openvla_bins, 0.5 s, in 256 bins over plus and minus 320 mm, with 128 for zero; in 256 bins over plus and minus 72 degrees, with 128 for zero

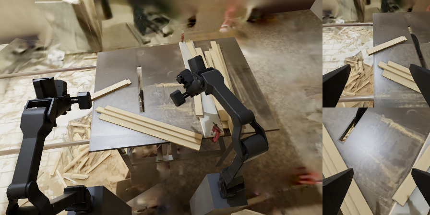R 103 -63 904, -32 15 94, 79 -50 35, 86. L -352 -38 778, -5 -28 96, 100 -8 3, 86. Camera 900, -2 -54 -84

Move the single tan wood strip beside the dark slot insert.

82 166 152 102 104 85 255 128 128 128 128 128 128 255
